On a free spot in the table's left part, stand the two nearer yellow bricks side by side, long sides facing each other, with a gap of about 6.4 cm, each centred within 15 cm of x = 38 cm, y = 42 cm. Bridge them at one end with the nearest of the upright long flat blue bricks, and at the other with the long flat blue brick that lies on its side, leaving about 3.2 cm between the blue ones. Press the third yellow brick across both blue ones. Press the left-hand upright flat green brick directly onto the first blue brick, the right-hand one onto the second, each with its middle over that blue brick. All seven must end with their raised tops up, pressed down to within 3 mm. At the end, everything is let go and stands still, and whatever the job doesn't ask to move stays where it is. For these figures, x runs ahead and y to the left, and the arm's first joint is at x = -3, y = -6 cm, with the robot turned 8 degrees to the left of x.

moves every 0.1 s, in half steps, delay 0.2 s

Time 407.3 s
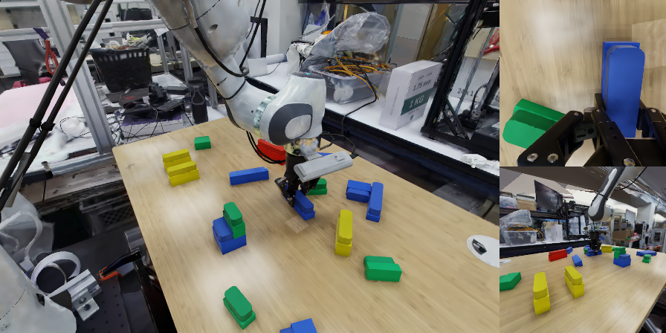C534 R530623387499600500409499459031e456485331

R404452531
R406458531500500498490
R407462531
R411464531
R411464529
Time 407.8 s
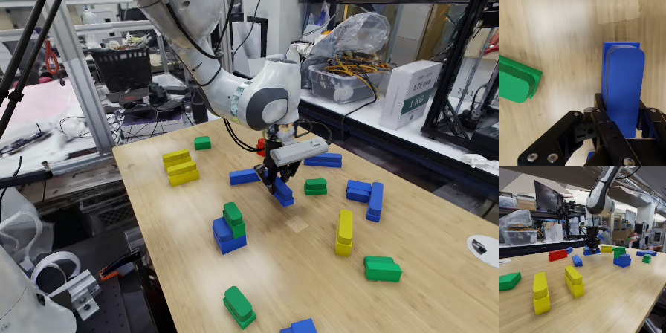C534 R515618394498600500409498458031e449479331

R409466527
R407466525
R405466523
R405466523
R407466523
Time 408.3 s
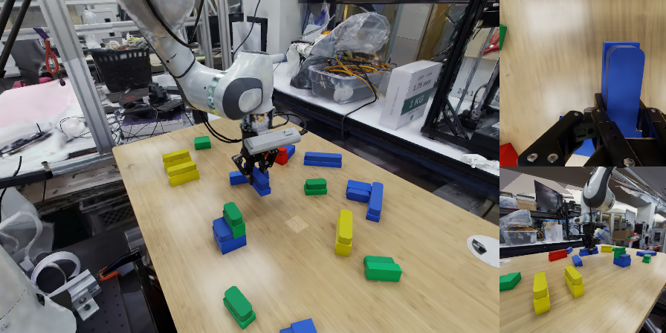C534 R500614402497600499409497458031e443475332

R409466525502500494490
R409466525504500494490
R409466525504500494490
R411468523504500494490
R411468523504500494490
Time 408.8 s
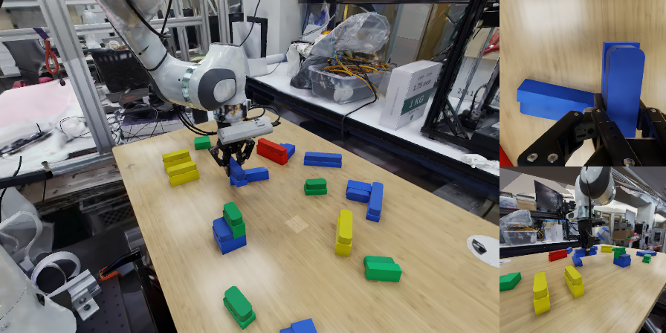C534 R483611408497600499410497457031e435471332

R413468523504502494490
R413468525504502494490
R413468525502502494490
R413470525
R413470523
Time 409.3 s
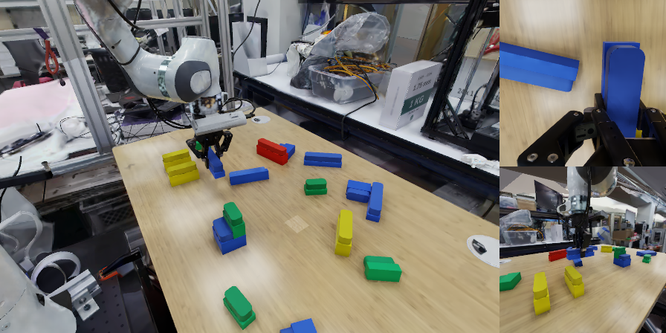C534 R467607415497600499410497457031e429469332

R413472519
R415472519502500496490
R415474519
R415476519
R415482519
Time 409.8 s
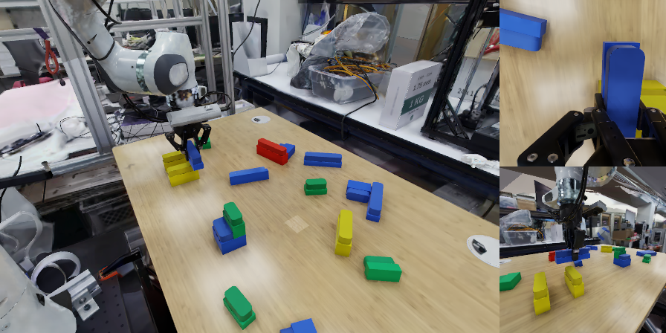C534 R451605422497600500410498456031e424468333

R417486518
R442488509
R452498509
R462506506
R464512508
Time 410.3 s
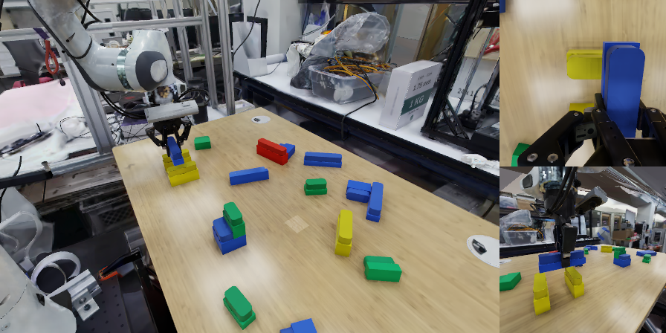C534 R437604427497600500410498456031e421467335

R470512508
R478518507
R488520507
R494522508
R495522510
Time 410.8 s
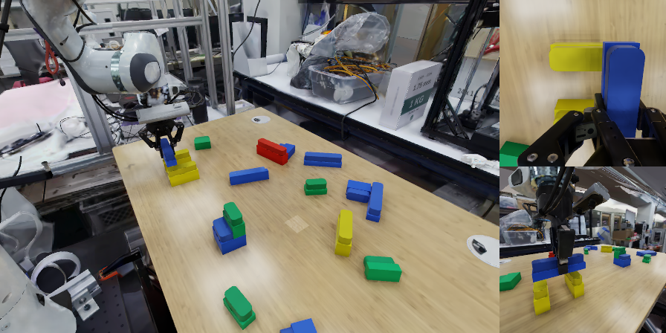C534 R432606427498600499410497456031e420468336

R497522512
R497520512
R499516512504500496490
R499510512504500496490
R501506512506500496490
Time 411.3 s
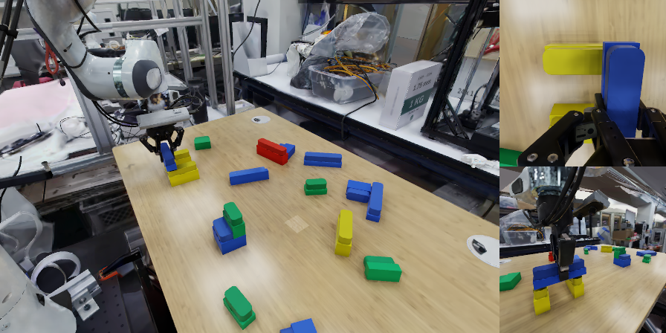C534 R431610427498600498410497456031e421469338

R501504514506500496490
R501502514506500496490
R501502514504500496490
R501502514504500496490
R501502510
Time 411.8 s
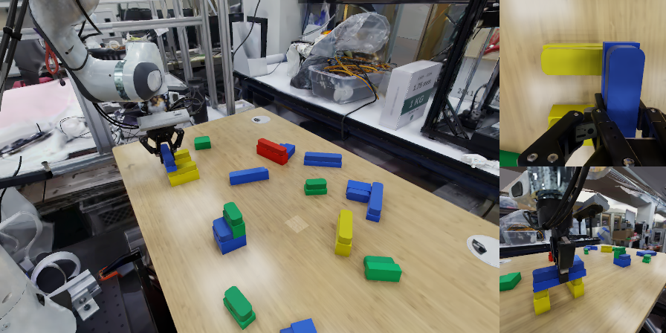C534 R431611427498600499410498456031e422470339

R500502508
R502500508
R500500506
hold
hold
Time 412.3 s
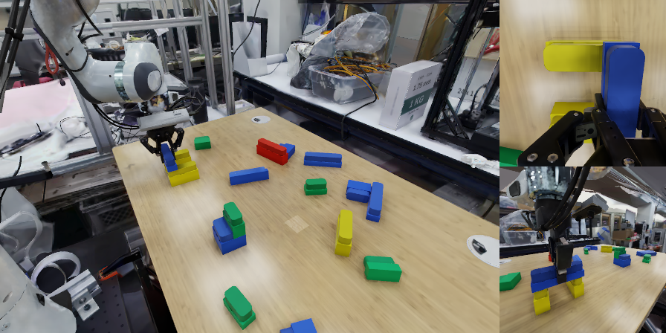C534 R431611429499600499410499456031e422470339

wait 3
R500506498
R500512498500502500490
R500516498
R500518498
R500520498
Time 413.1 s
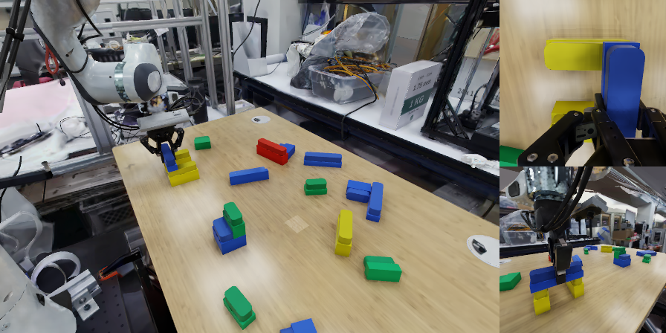C534 R431612429500600500410500457031e422471340

R500520500
R498520500
R498522500
R498522500
R498522500
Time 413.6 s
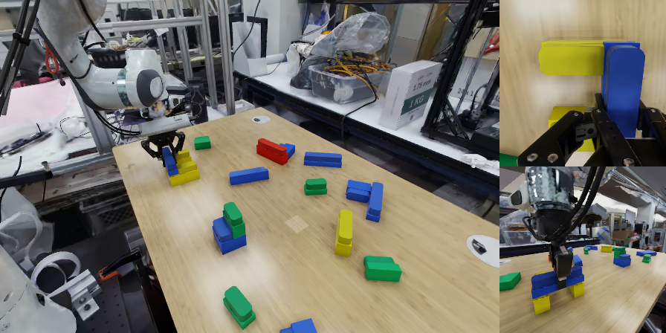C534 R432615429500600500410500457031e423472342

R498520500
R498522500
R498528498
R498532498
R498532498
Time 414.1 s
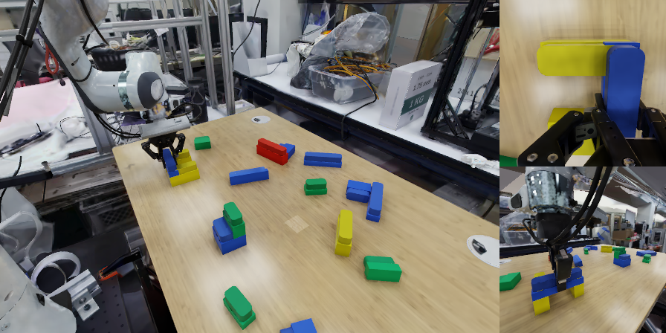C534 R432616429500600500410500457031e423473343

R498532496
R498532496
R498532496
R498532496
R498532496
R498532496
R498532496
R498516496498500502519
R498500498498500502519
R497482486498500502519
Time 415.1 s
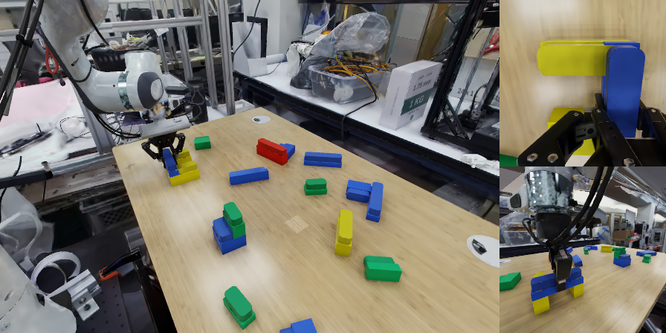C534 R432616429501600500410501457031e423472343

R495462474500500502513
R499438474498496502500
R503414472496490504500
R526416467490478507500
R550424465486466507500
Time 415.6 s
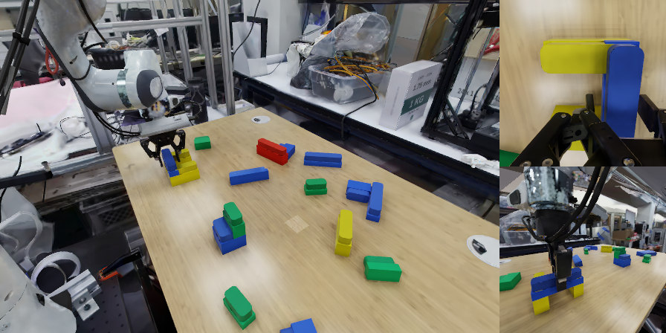C534 R432613429501600501410501456051e422471341

R569446470484456509500
R577464478485452513500
R573480484483450515500
R568490492483448517500
R562500499483448517500
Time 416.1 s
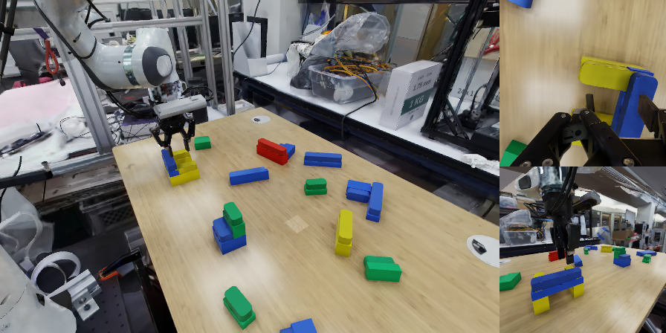C534 R446603425501600493423497436051e423469336

R562504503483446517500
R564508503483446515500
R568508504483444515500
R568508502483444515500
R570508500483444515500
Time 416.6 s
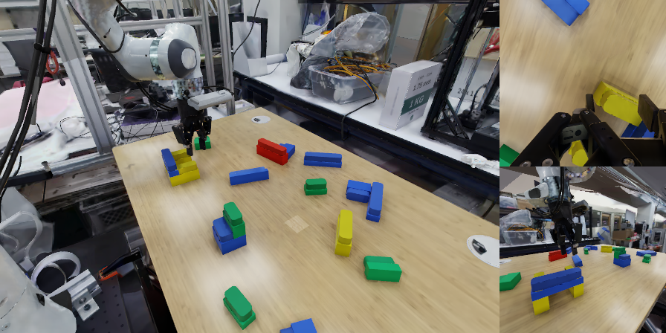C534 R460603425499599483447485417051e430473339

R570508498483446513500
R570508496483446513500
R572508494483446515500
R574508494483446515500
R578510494483446515500
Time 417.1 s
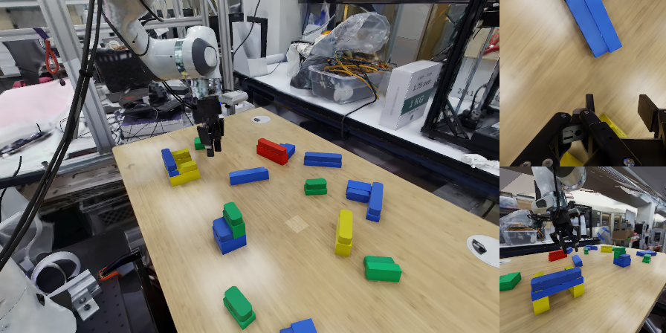C534 R474605424503596473477475406051e437480344

R576512494483448515500
R556508497487460515500
R546512498489470513500
R538512498491476513500
R534510496493478510500
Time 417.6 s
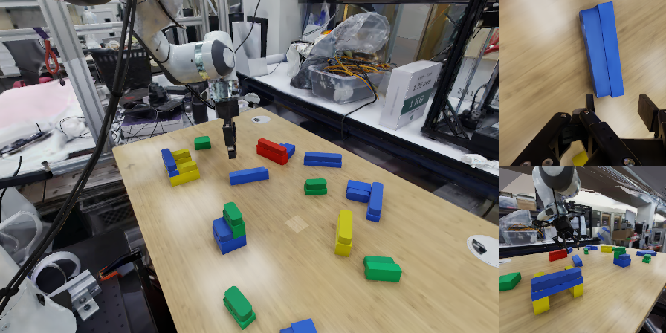C534 R487607423507594466503466406051e443486347

R530510496495482510500
R524506495495484510500
R520504495495486510500
R516502495495486510500
R516502495495488510500
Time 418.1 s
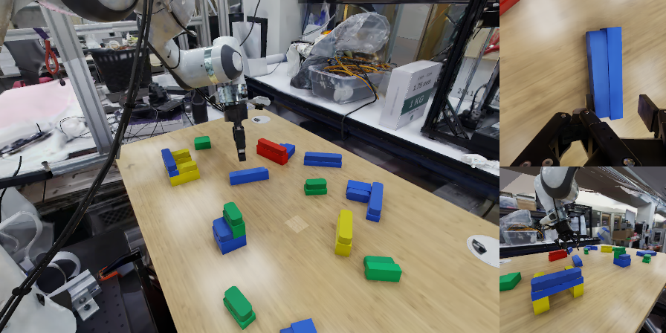C534 R494610422509593465512464408051e445490349

R514504493495488510500
R512502493497488510500
R508500494497490510500
R502498494496494508500
R500496496496494508500
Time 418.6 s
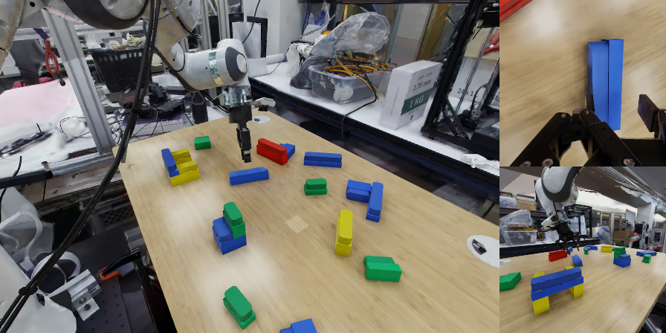C534 R497611422510593464516462409051e447492350

R496496496496494508500
R496496496498494508500
R494494494498496508500
R494496496498496508500
R494496498498498506500
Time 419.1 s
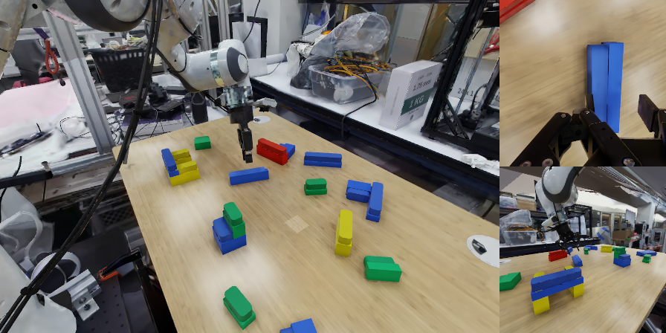C534 R497611422510592463518462409051e447492350

R494498500
R492500502
R494502502
R494502500
R496502500
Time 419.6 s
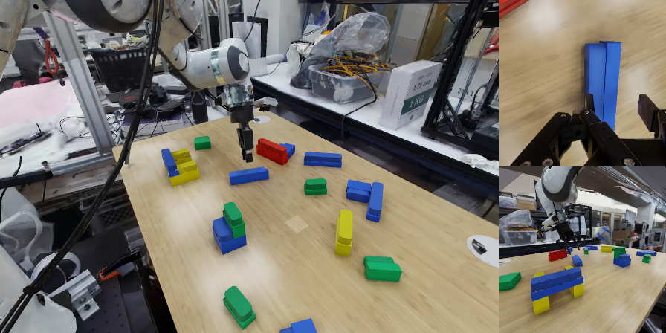C534 R497611421509592462520461410051e447492350

hold
hold
hold
hold
R502514496500500500505
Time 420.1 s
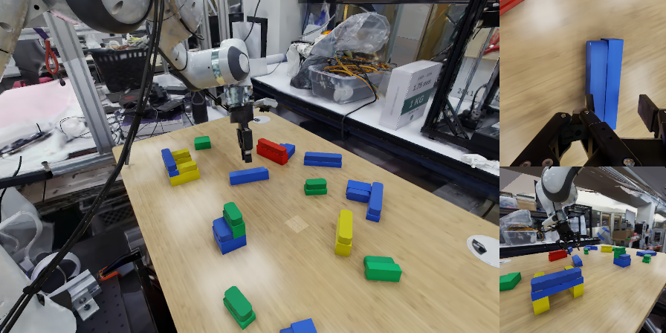C534 R497611422508592462520462410051e448493350

R502528492502500500505
R503540490
R503546490
R506544492
R506538492
R506530492
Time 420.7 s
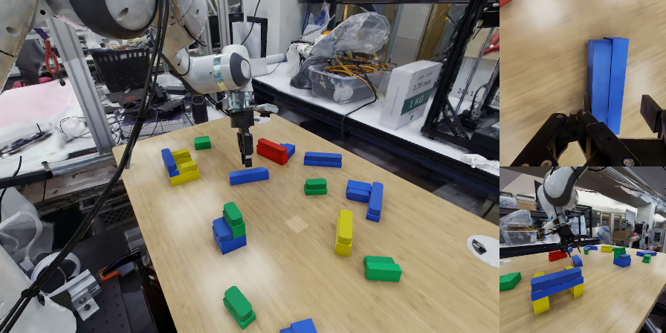C534 R496616420506592462520462410056e449495350

R508526492
R508524492502500494500
R510524491502500494500
R510524491502500494500
R510518493502498492500
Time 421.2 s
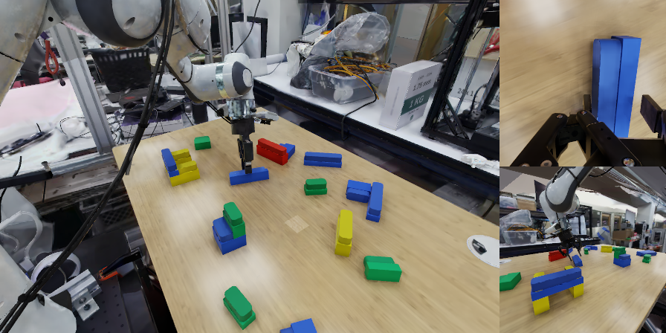C534 R496621419504592462520462410056e450497351

R510512495502498492500
R510508495502498492500
R510504495502498492500
R510504497502498492500
R510504497502498492500
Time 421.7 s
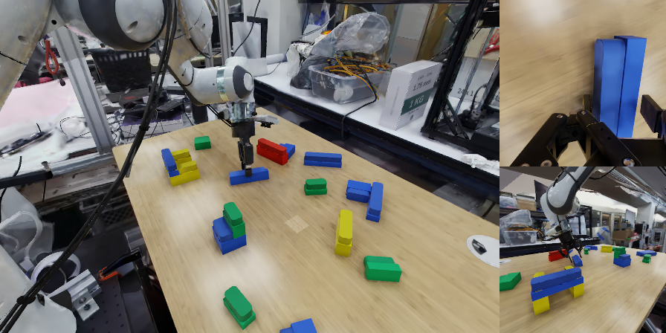C534 R496622419504592462520462410056e451498351

R510504495502498492500
R506502494500500494500
R502498494
R500494498
R498492500
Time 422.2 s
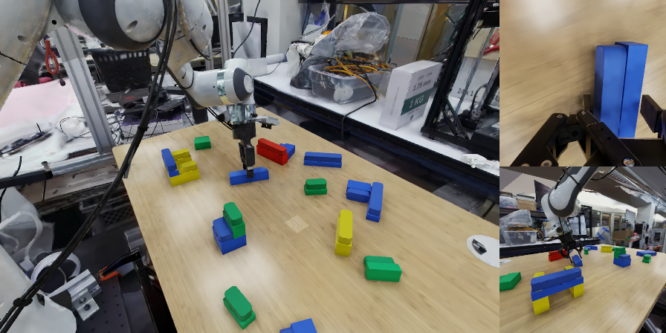C534 R497624419506593463520462410056e451498351

R498492500
R500492498
R500496496
R500498496
hold
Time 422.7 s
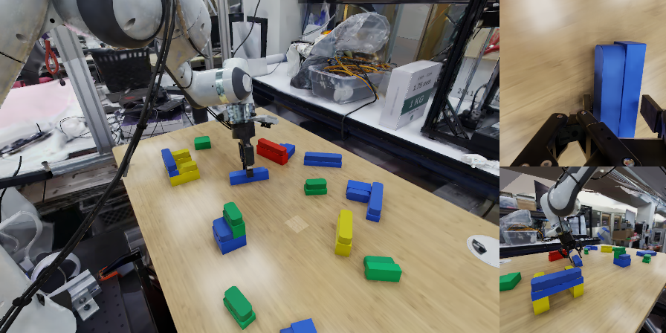C534 R497623419508592463519462410056e450497351

hold
hold
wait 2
R500500500500500500460
R500500500500500500460
R500500500500500500460
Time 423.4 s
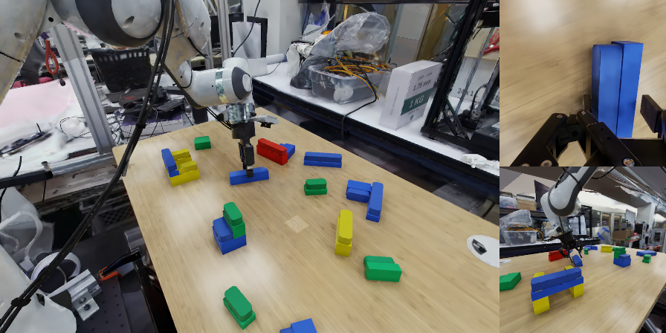C534 R497623419508592463519462410052e450497351

R500500500500500500460
R500500500500500500461
R500500500500500500461
R500500500500500500461
hold
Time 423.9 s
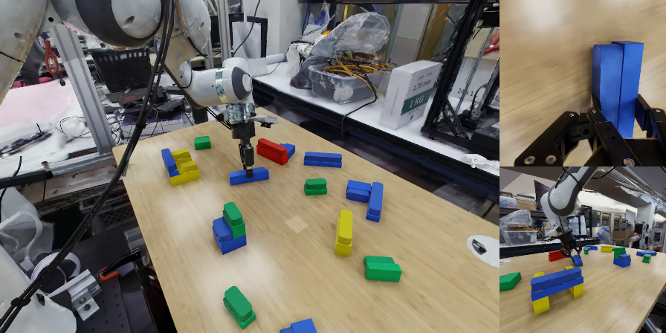C534 R497623419508592463519462410038e450496351

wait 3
R491484490504504498490
R483466481508506498490
R481456479520514491490
R479448479529524488490
R473452477535530486490
R464458472539534486490
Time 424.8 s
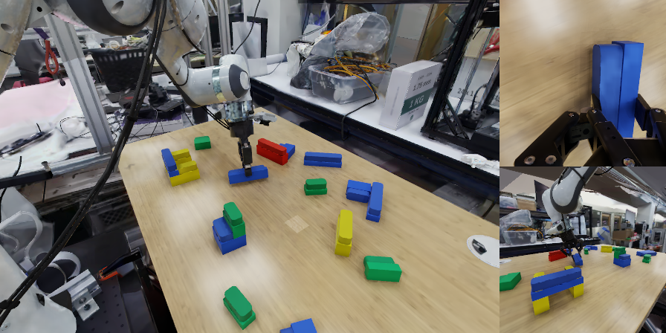C534 R497619418510594469513467406038e448491347

R458468470539534486490
R454476470539536486490
R458480470539536484490
R464482472539536482490
R471484474539534482490
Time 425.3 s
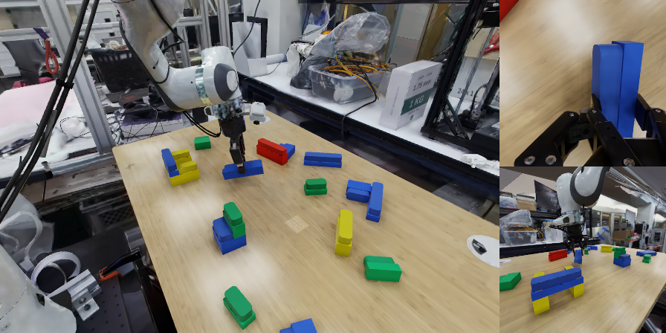C534 R491615415516598490490491401038e441478338

R473484475539534480490
R473484479539534480490
R471486483539534480490
R471486485539534482490
R478486493533528484490
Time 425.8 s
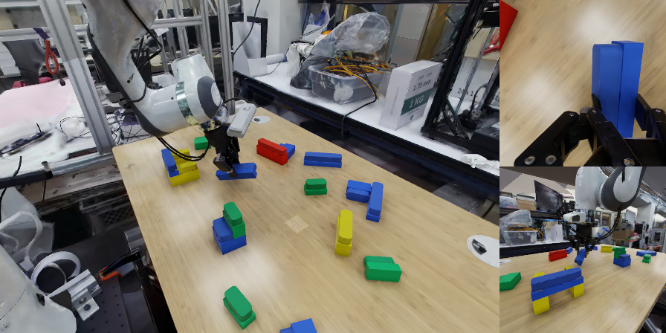C534 R487614411529595510469519407038e434472334

R482486495529524488490
R488488501527522489490
R494488502523520489490
R498490504523522487490
R505488512521518489490
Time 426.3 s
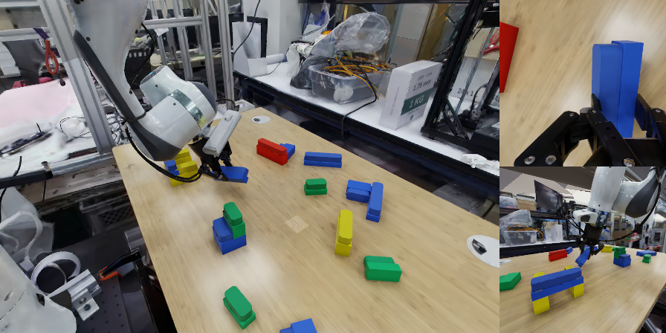C534 R481614407538590521457537418038e429470335

R507486516527522485490
R509486514533528478490
R503486514539532474490
R493484514543534474490
R486484507545534476490
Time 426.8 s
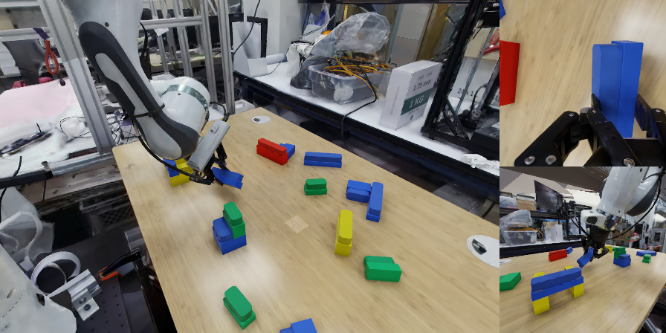C534 R479615405548583528449552432038e426469335

R484482501545532476490
R482484495543532476490
R478484493543532476490
R476496495537524478490
R478504497529518482490
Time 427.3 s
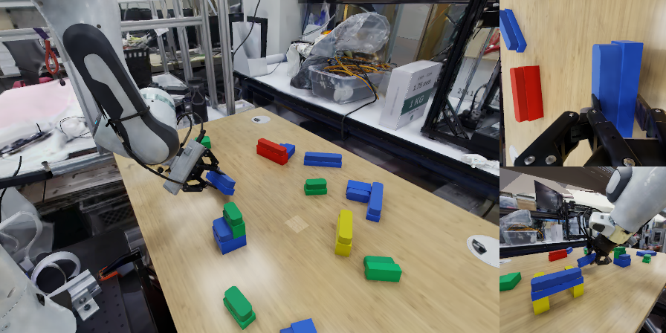C534 R475616402565568533445573460038e422468336

R484512499521514487490
R494520506514508491490
R503524512508506494490
R507524516504504494490
R509520520502502494490
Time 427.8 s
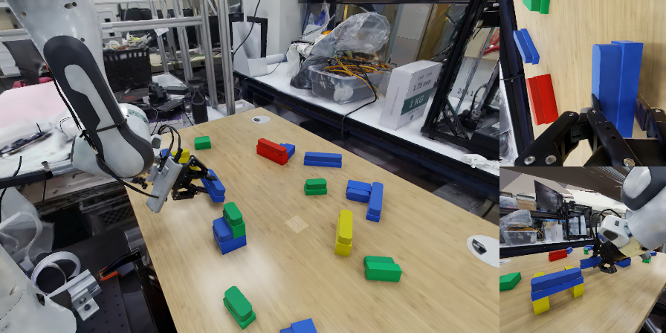C534 R470618399572559536446580474038e420469338

R507518524
R507518526
R507520528
R507522528
R507518528
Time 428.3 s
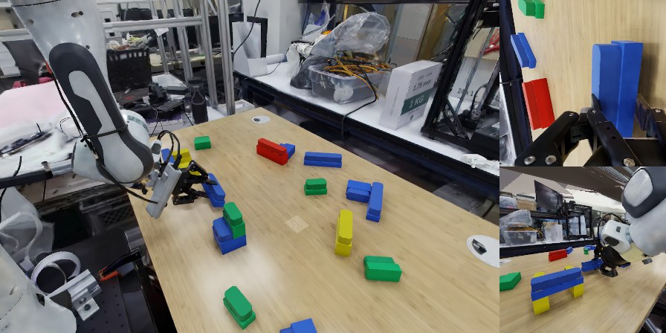C534 R471620398573559535447581475038e421471341

R506514530
R506510530
R506508530
R505508528
R505508528
